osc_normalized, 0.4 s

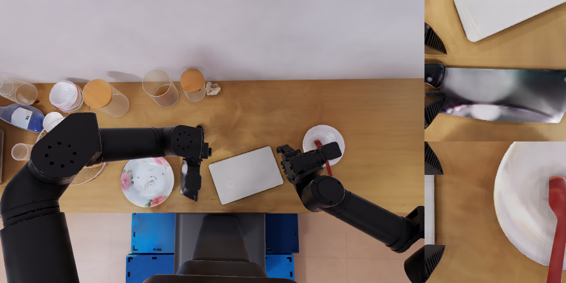R 308 -236 31, 0 0 -100, -94 -35 0, 85. L 347 88 16, 0 4 -100, 4 100 4, 55. Camera 295 7 917, 11 3 -99, 2 -100 -3

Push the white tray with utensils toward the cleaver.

[0.000, 0.000, 0.000, 0.000, 0.000, 0.000, -0.83, 0.004, -0.001, 0.006, 0.000, 0.000, 0.000, 1.00]
